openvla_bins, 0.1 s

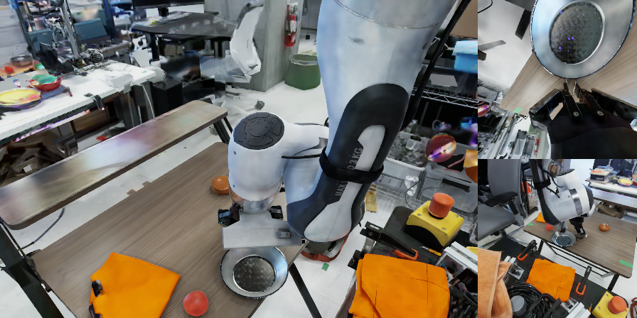R 22 161 718, -2 59 81, -100 6 -6, 22. Camera 562, 0 -83 -56

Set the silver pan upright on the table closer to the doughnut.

131 118 130 129 132 132 1
